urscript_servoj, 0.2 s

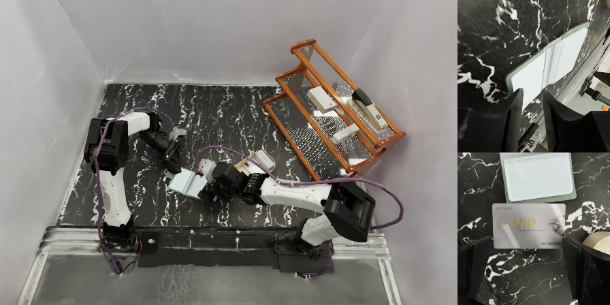R joints 63 81 44 -10 1 1, 162 4 72, 33 59 -74, 88 -47 1, 85. L joints -6 123 79 -65 45 21, 275 161 28, -29 -68 -67, -20 -64 74, 22. Camera -179 -40 931, 51 0 -86, 1 -100 1
servoj([1.0973, 1.4148, 0.7670, -0.1830, 0.0242, 0.0141]) # right
rq_move(20) # right
servoj([-0.1113, 2.1457, 1.3850, -1.1326, 0.7847, 0.3683]) # left
rq_move(194) # left

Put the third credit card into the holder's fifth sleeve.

servoj([1.0301, 1.5634, 0.9371, -0.3299, -0.0929, -0.1230]) # right
rq_move(31) # right
servoj([-0.0892, 2.1581, 1.4100, -1.1627, 0.8257, 0.4218]) # left
rq_move(195) # left
